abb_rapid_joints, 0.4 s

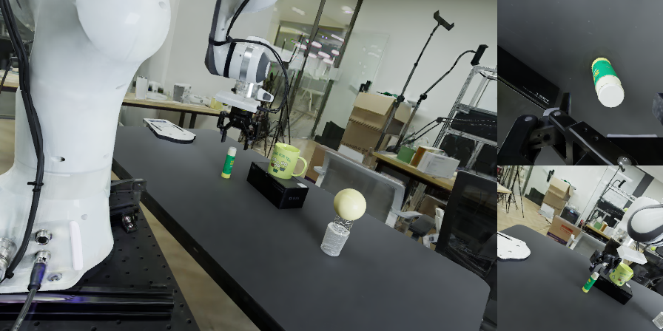R joints 17 35 20 -107 -19 140 13, 519 377 118, 2 -1 -100, -59 81 -2, 78. Camera -37 -428 398, 59 74 -32, 81 -53 26
MoveAbsJ [17.2,34.7,20.4,-107.1,-19.0,140.1,12.6], vmax, fine, tool0;
g_MoveTo 78.2;

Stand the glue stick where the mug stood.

MoveAbsJ [14.0,28.2,23.6,-108.6,-14.6,134.5,9.5], vmax, fine, tool0;
g_MoveTo 85.0;
